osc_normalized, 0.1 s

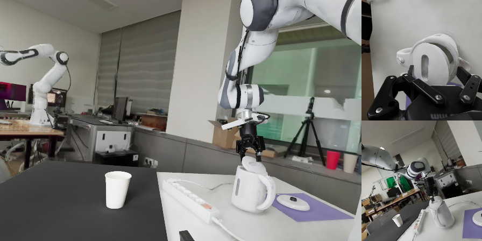R 574 -185 184, -32 -3 -95, 94 10 -32, 88. Camera -153 379 357, 95 -30 -4, -29 -95 13

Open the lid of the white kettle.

[-0.025, -0.003, 0.018, 0.000, 0.000, 0.000, -1.00]
